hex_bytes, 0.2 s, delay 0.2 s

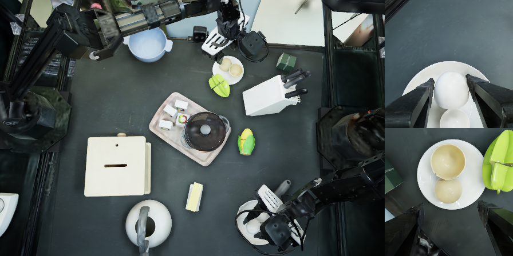R 104 681 382, 20 97 -17, -68 1 -73, 54. L 160 703 -109, -58 68 -45, -61 1 80, 34. Camera 754, 0 97 22, 100 0 0

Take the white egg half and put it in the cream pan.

7F680580B800800800134800800800800800800995
